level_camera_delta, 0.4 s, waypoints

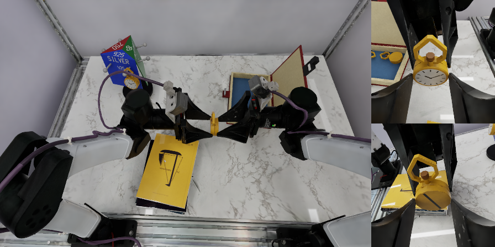R 73 512 277, -100 -1 6, 6 25 97, 51. L 40 512 276, 100 0 -3, -3 0 -100, 51. Camera 704, -4 87 48, 100 5 0

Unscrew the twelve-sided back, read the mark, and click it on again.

R502503492542501499488 L500500499499500500487
